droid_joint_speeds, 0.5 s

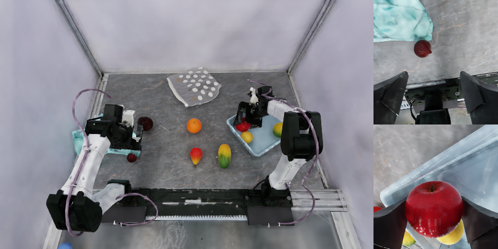R joints 1 105 64 -30 -22 9, 354 -238 49, 31 37 -88, -3 -92 -40, 76. L joints -4 60 54 -64 4 3, 187 283 153, 33 -10 -94, -14 -99 6, 88. Camera -165 16 950, 50 2 -87, 0 -100 -3

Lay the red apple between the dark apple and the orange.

[-0.17, -0.01, 0.41, -0.56, -0.23, -0.22, 0.22, -0.19, -0.14, -0.16, 0.41, 0.28, 0.03, 0.00]
